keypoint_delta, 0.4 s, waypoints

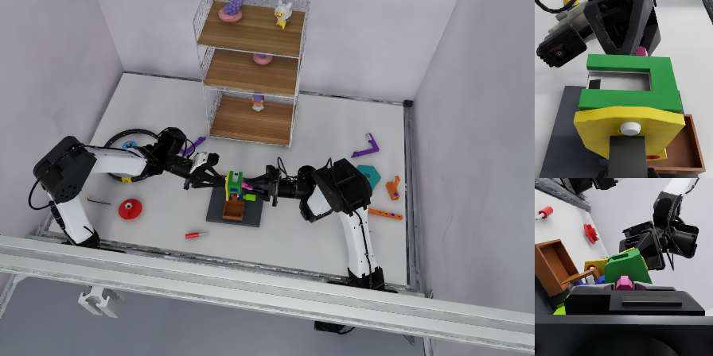R -48 1094 672, -99 0 10, 4 -92 39, 21. L -144 1089 682, 87 48 -12, -11 -4 -99, 20. Camera 1202, 1 84 54, 100 -1 0

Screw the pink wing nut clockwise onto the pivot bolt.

R500500500499537487501463513 L500500500502501521498499480
